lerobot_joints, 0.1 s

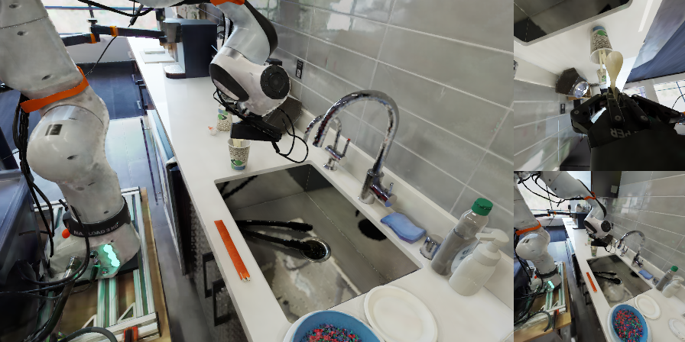R joints -6 -12 12 -149 75 121 -121, 425 218 418, 9 82 -57, -97 21 15, 11. Camera 125 -607 806, 33 75 -57, 93 -37 5
{"j1.pos": -6.2, "j2.pos": -11.6, "j3.pos": 12.2, "j4.pos": -148.9, "j5.pos": 74.7, "j6.pos": 120.9, "j7.pos": -120.6, "grip.pos": 12}

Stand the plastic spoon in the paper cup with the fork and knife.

{"j1.pos": -3.0, "j2.pos": -2.7, "j3.pos": 12.2, "j4.pos": -145.4, "j5.pos": 86.4, "j6.pos": 116.7, "j7.pos": -139.7, "grip.pos": 0}
